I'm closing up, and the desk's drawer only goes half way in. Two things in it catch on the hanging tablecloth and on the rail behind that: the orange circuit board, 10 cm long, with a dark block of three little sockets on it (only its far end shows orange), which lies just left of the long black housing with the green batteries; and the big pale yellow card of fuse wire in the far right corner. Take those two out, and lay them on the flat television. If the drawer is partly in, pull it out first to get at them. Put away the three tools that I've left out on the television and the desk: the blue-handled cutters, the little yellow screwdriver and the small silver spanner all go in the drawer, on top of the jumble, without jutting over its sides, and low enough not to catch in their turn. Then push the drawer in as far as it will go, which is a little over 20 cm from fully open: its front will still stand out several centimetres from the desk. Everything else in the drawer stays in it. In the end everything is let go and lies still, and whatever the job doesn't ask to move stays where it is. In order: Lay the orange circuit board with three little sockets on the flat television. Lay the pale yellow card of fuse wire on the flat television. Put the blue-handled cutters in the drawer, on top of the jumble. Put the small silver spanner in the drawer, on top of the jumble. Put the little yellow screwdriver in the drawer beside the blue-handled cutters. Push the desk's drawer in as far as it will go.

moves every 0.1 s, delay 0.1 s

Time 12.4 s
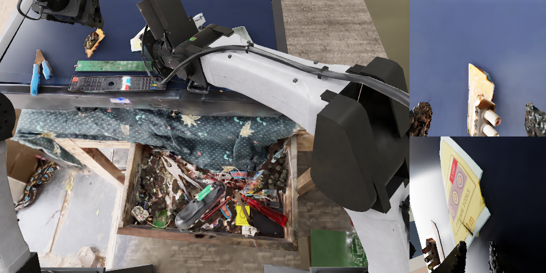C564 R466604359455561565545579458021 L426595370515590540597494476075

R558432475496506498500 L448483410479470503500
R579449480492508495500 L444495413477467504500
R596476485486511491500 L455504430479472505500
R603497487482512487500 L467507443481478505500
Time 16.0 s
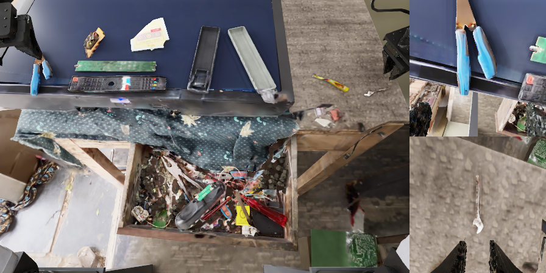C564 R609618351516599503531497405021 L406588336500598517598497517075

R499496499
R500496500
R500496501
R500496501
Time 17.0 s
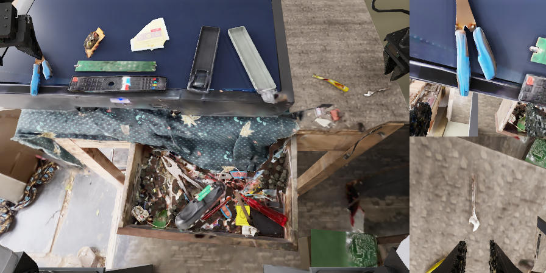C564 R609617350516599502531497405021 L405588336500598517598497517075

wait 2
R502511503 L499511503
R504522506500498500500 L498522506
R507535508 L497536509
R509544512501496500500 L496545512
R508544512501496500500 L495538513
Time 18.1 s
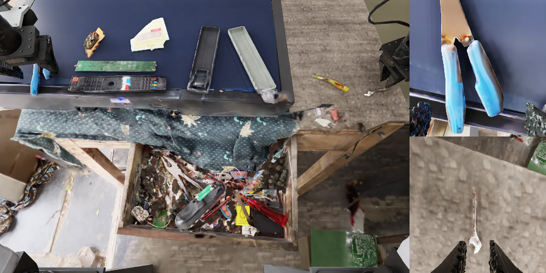C564 R612625351517598504531499405021 L405603339500599516599497516075

R503541506498496501500 L496522504
R502537504498497501500 L496517503
R500532504498497501500 L496513501
R500529504497497501500 L496510500
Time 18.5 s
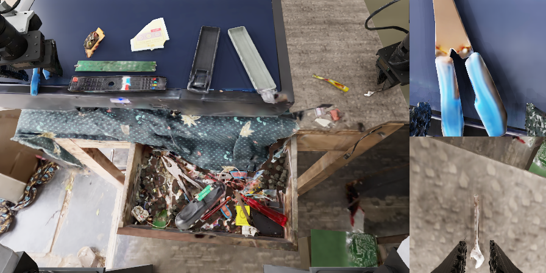C564 R613629352518598505531499405021 L405606341500598517599497516075

R499527503497497502500 L496509499
R499527503497497502487 L496509498499499500479
R499526504497497501487 L496509497499499500479
R499522503498497501493 L497507498499499500489
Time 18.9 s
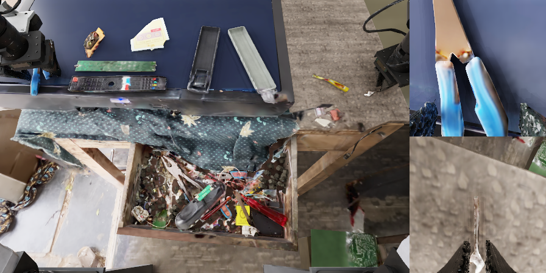C564 R613632352517598504532498405012 L405607341500598518599497517061

R499513502 L499504499
R499506502 L499503500
R499506501 L499503500
R499506501500500501493 L499503500500500500460
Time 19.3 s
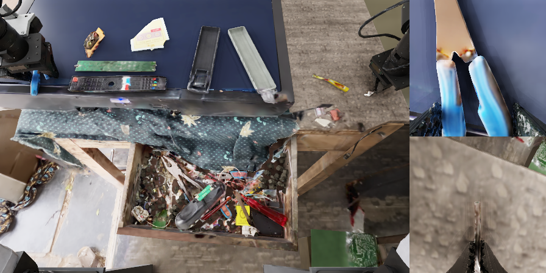C564 R613635352517599503534497406007 L404608341500599517598497517055

R499506501500500501493 L500503500500500500460
R499506500 L500503499499500500460
R498506499 L500503499499500500460
R498506499 L500503499499500500460
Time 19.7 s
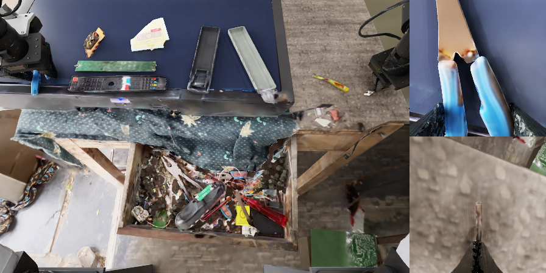C564 R613635353517598504534497406003 L404608341500598518598497517049

R498496498 L500494499
R499485498 L500486499
R499468493 L501474495
R499451489 L502462493
R499433478 L505448483
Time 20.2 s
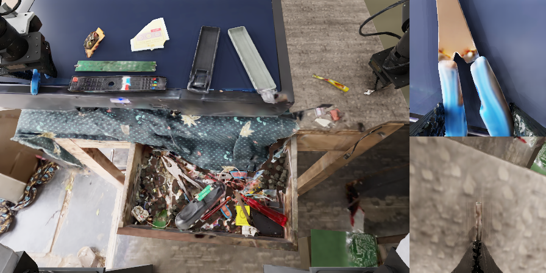C564 R613634353517599503534498406003 L404607341500598517598497517049

R499418471 L508441475
R498417471 L509448471
R498421476503500499498 L509450473
R497439482503500499498 L508456479
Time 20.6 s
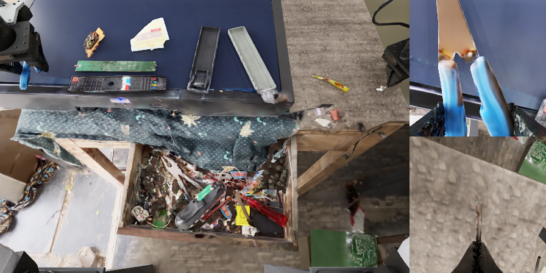C564 R614622348516599501534496406003 L404599338500599515598497517049

R496457485 L507461485504500500490
R496466487 L506467489504500500490
R497467489 L506469491504500500490
R498467491 L506469491504500501490
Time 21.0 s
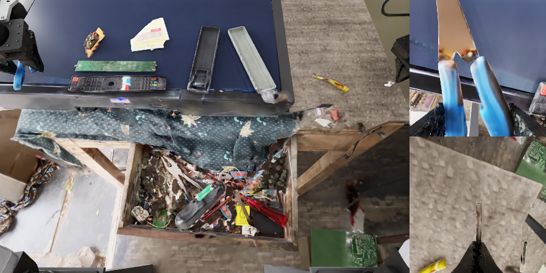C564 R613617346515599500534495406003 L405596336500599514598497517049

R498468493503500499498 L505469492505500501490
R499472495504500499498 L505472493504500500490
R500483497 L504480494503499500490
R500496498 L503493497
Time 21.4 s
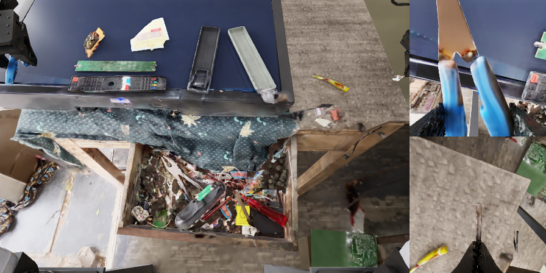C564 R613609345516599503534498406003 L406589334500598518599497517049

R500505499 L501503498
R500507501 L500506500
R500507501 L500506502
R500506501 L500506502
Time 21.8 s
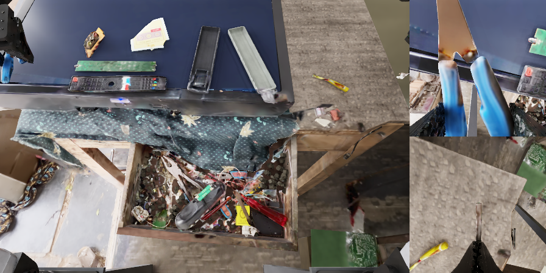C564 R613607344516599504534498406003 L406587333500598518598497518049

R500506501 L500505502
R500506501 L500505502
R500506501 L500505502
R500506501 L500505502
R500506501 L500505502
R500506501 L500505501
R496506499502483498498 L508505493500500500490
R492505497504466497498 L517504485502499500490
R483501481505451497498 L533501466503500500490
R478483474511443497498 L543487454508500501490
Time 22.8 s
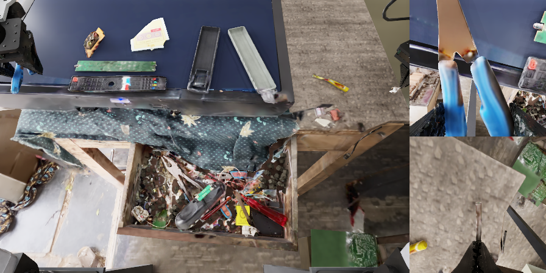C564 R611616339513599499549492413003 L410593329501599511598497518049

R475474466513440497498 L547478446511500501490
R474476463513439498498 L547480445510499501490
R474485462511440498498 L545488448509497501490
R473493459508441499498 L545496451508496500490
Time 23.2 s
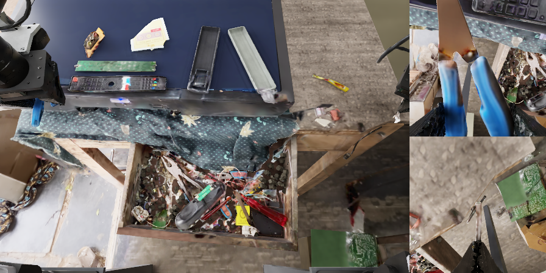C564 R601614321508599507588496452003 L428590309502599514599497512049

R471497459508442499498 L548506458510497499490
R468498460509443499498 L550513465513498497490
R462504462510446499498 L549529477514499495490
R456509464511448499498 L548541488514500493490
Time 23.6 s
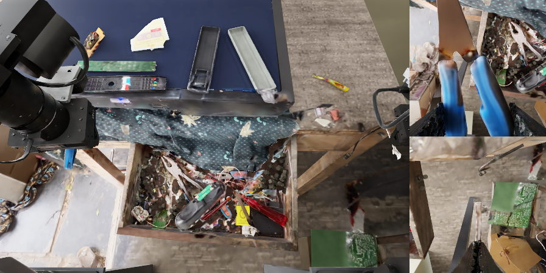C564 R593616302500599510600500504003 L445596292502599517600497505049

R446519471512454499498 L541553503514500493490
R437527477512459500498 L538558513514501492490
R429533485513465501498 L534561520514500491490
R426536491514471503498 L534565522513500492490
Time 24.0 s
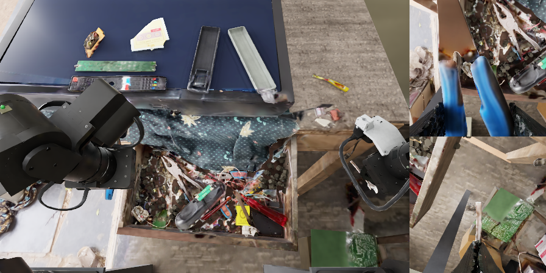C564 R576625285494599511587500549003 L456616285505598519600495500049

R421536495515473505498 L532567521512501493490
R418536497515475507498 L532567519512501493490
R415535497514475509498 L526560518511501494490
R415538495513476510498 L522554517510501494490
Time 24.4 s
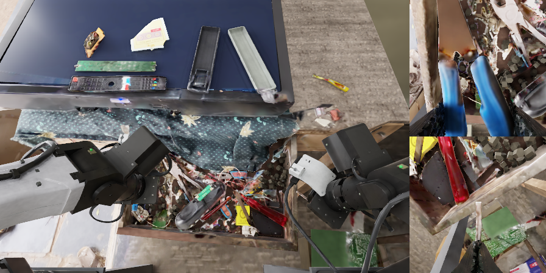C564 R553640275488599510560499580003 L461642284505598519600496497049

R432540500512483510498 L516546518509500495490
R448541507511490510498 L512543517508500496490
R469540513509498508498 L507537515507500497490
R479540514508500507498 L503532512506500498490
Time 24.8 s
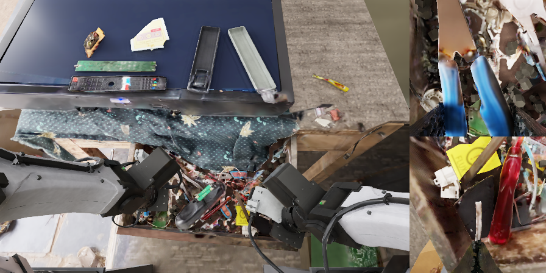C564 R538657268485599506540500592003 L463660284504598519600496496049

R485531511507501506498 L502523511505500499490
R489523508505501504498 L501518510505500499490
R489514508505501504498 L500514509504500500490
R491512507504501503498 L499513508504500500490
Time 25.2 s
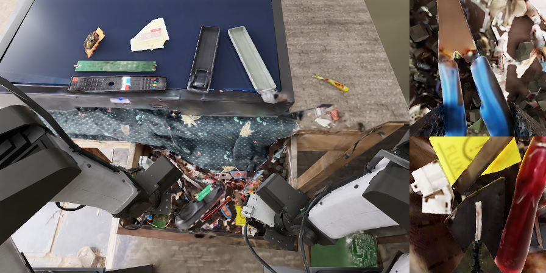C564 R538669267487599505539500592003 L463669283504598519600497496049

R493508505503501503498 L498508507503500501490
R494503504503501502498 L498503507503500501490
R493499505503501503498 L499499508504500500490
R494499504503501502498 L499498508504500500490
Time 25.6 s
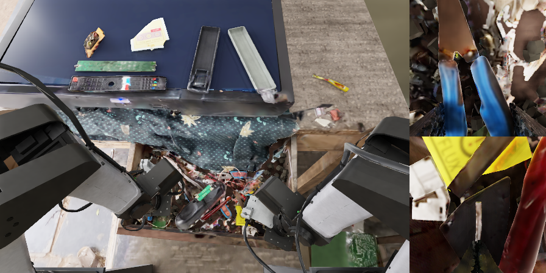C564 R539672266487599505539501592003 L463672283503598518600497496049

R494498504503501502518 L499498508504500500517
R494498504503501502518 L498499507503500501517
R494498504503501502513 L498499507503500501516
R494498504503501502500 L500499505
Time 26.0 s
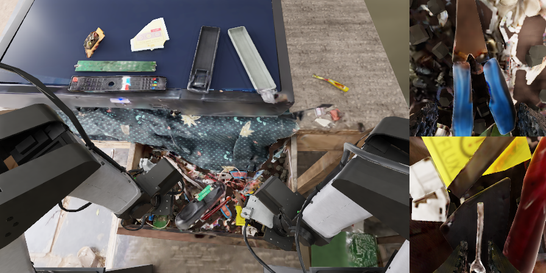C564 R538672266487599505539500592019 L462672284502598520600499497064

R495499504502501502500 L502499504
R497499503 L502499504
R512486489496501495500 L492485494497500503500
R527473475490500488500 L483472483493500507500
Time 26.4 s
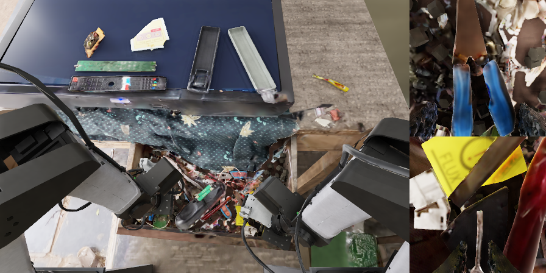C564 R537672267485599507540500592020 L462672284502598520600498496065

R529453473489498488500 L482452481493502507500
R530442473488496489500 L480439480493504507500
R533436483489495491514 L462441474492507506500
R533433494489494493514 L444448468491509506500
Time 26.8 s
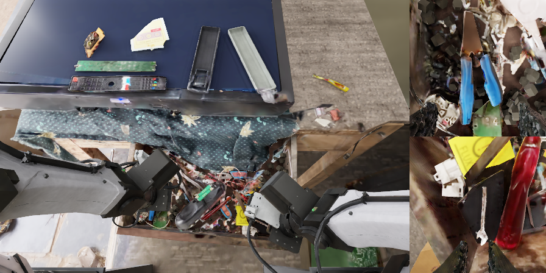C564 R539657265487599505539501592023 L462657285504597522600497494065

R536430510491495495508 L424459460489511506500
R537428516491495498500 L416467453486514506500
R538429523493496499500 L419470453487515504500
R536430528494496502500 L425470455488517501500
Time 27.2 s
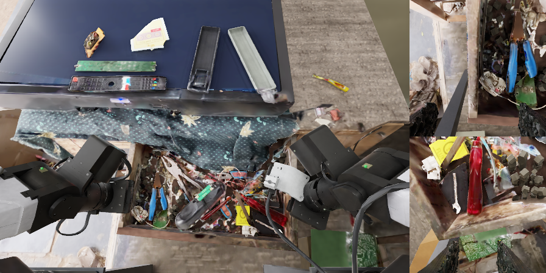C564 R547636277488599507543499590033 L441641281504597523600498492065

R536439539496496503500 L432472461491514499500
R536449548497497503500 L439474467493511497500
R538468555495498503500 L457479475494506497500
R537480559495499503500 L474479488498503497500
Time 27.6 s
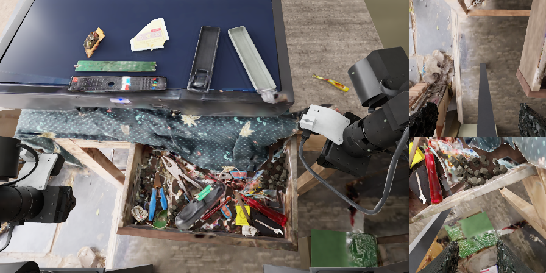C564 R560617298488599512549495587033 L414632274501598521600500497065

R537490561495500503500 L493484497501504497500
R535495560495500504500 L501489499501501496500
R534498558494501504500 L505492498501501496500
R534499556492501505500 L506492499501501496500
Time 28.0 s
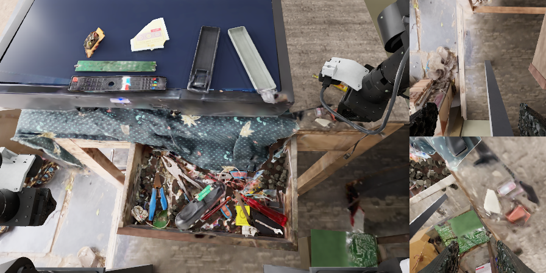C564 R573615323489599511554496584033 L408629273501598521600500497065

R533498554493501505500 L507492499501501496500
R532498551494501505500 L507492499501501496500
R523498536495501505500 L507492499501501496500
R515498524496500505500 L507492499501501496500
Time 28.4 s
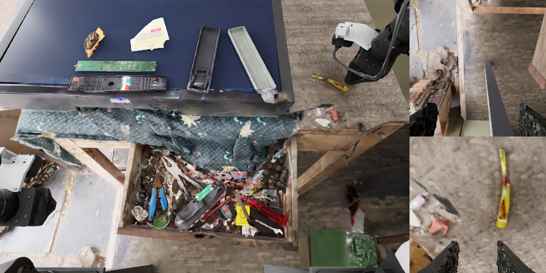C564 R585616348490599513558495581033 L408629273501598521600500497065

R505498505496499505500 L505493499500500497500
R500498497496498505500 L504495499
R499498490496498505500 L502498498
R499498491496498505500 L501500499
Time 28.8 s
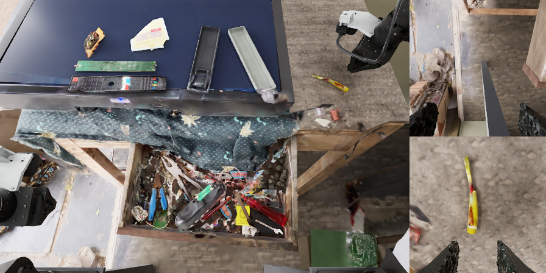C564 R588616354490599513559495580033 L409627273504598522600497496065

R499499491496498505500
R499499491497498505500
R499499492497498504500
R500499492497498504500
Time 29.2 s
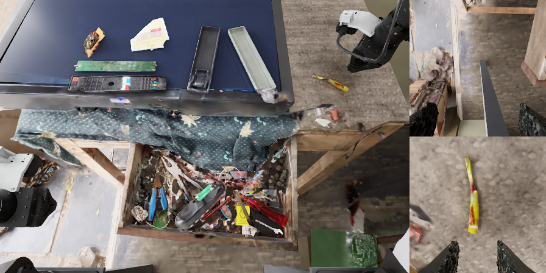C564 R588616354490599513559495581033 L410627272504598521600496496065

R500499492497498504500
R499500495498499503500
R498500497
R498501499
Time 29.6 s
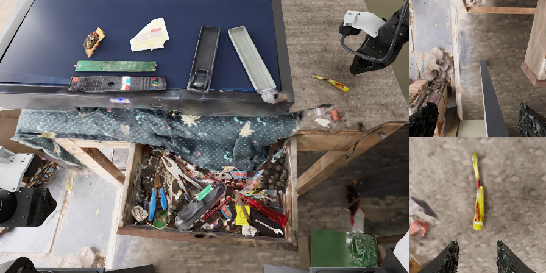C564 R588616352486598511558499581033 L410627272504598521600496496065

hold
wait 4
R498511503
R497522505
R495536507500501500500
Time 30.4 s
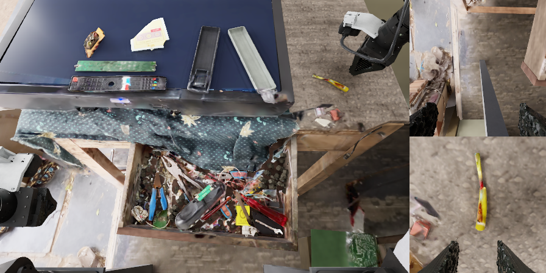C564 R588616352486598510558500582033 L410627272504598521600496496065

R496546509
R495541512502502499500
R495532513503502499500
R494522514505502499500
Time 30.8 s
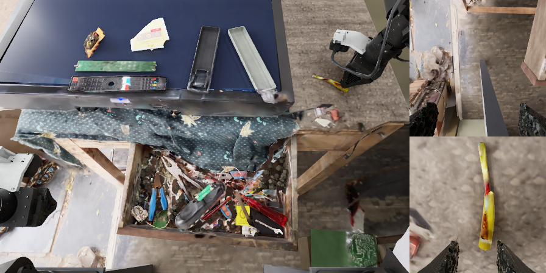C564 R588628351485599506558504581033 L410627272504598521600496496065

R495519512504502499500
R495519509503502499500
R495519508503502499500
R495515506
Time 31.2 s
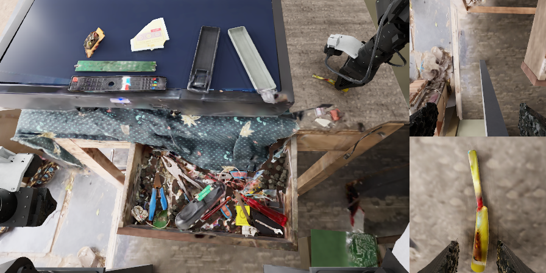C564 R587632353485599508558502581033 L410627272504598521600496496065

R496511505
R497507506
R497506504
R497506503501502499482
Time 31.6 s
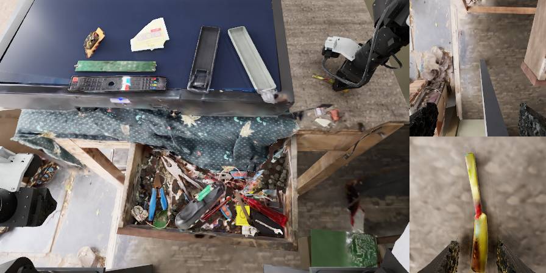C564 R587634354486599509558501581033 L410627272504598521600496496065

R497507503501502499482
R498505502501501499490
R498504501
R498504500
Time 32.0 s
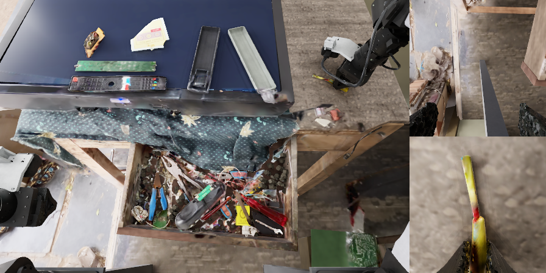C564 R586635354486598510560500580016 L410627272504598521600496496065

R498504500
R498504500500499500484
R498504500500499500484
R497504499499499500490
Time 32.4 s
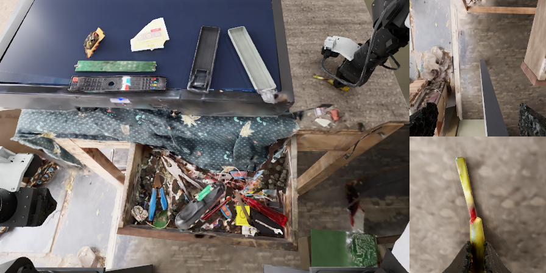C564 R587635355486598511560499580011 L410627272504598521600496496065

R497504497499499500490
R497504497499499500490
R497494497
R497484497
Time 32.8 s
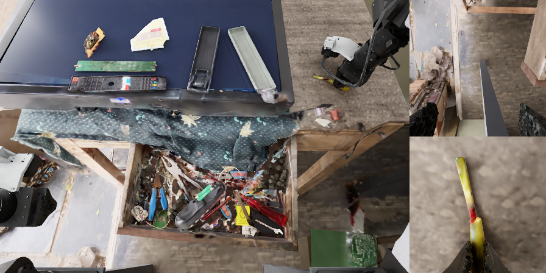C564 R587635355486598511560499580011 L410627272504598521600496496065

R497467492
R498450488
R500431480
R503414475
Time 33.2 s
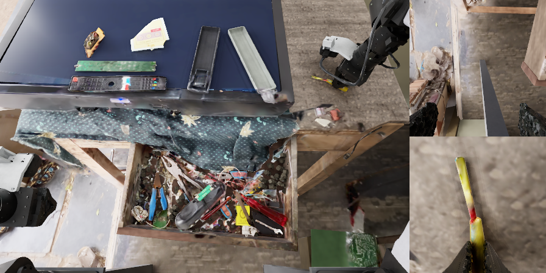C564 R585633353486599508559502581011 L410627272504598521600496496065

R503415475
R505424478503500499490
R504447482
R504466485
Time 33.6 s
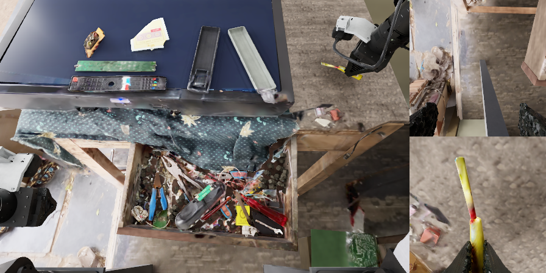C564 R584616350486598510559500581011 L410627272504598521600496496065

R504474487
R505474491
R505474492
R506474493
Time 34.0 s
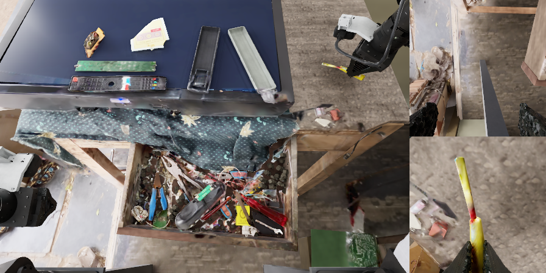C564 R584615348485599508559502581011 L410627272504598521600496496065

R505475494503500499490
R505478496503500499490
R505486498
R504497499
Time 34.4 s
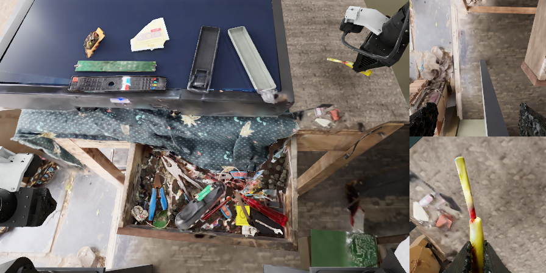C564 R585608347486598510559500581011 L410627272504598521600496496065

R502505499
R501506500
R500506500
R500506500
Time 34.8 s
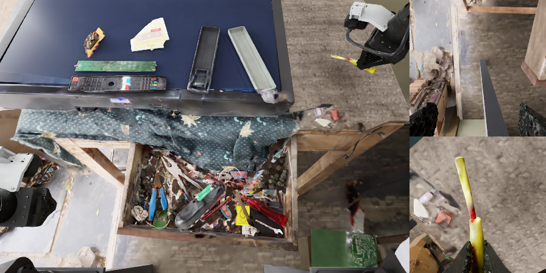C564 R585607346486598511559499581011 L410627272504598521600496496065

R500506500
R500506500
R500506500
R500506500
R500506500
R492506494502501500490
R484506488506501499490
R469503468507501499490
R457488459512501499490
R448482451513501499490
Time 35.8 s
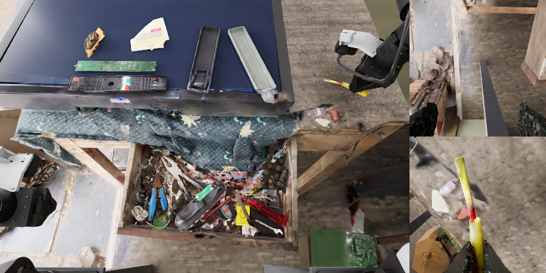C564 R581615333486599503559506581011 L410627272504598521600496496065

R446486448511502500490
R448494449509504500490
R448500450508505501490
R441505458509507501490
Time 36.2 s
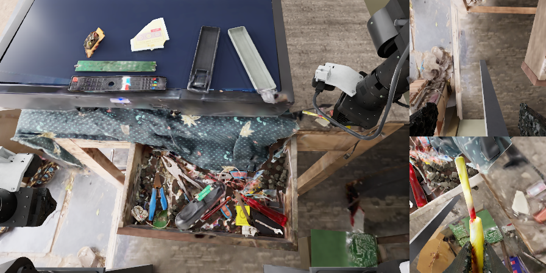C564 R563613310487599505556503583011 L410627272504598521600496496065

R435507466510508502490
R425512479510507504490
R420517488509507505490
R416521497509507506490
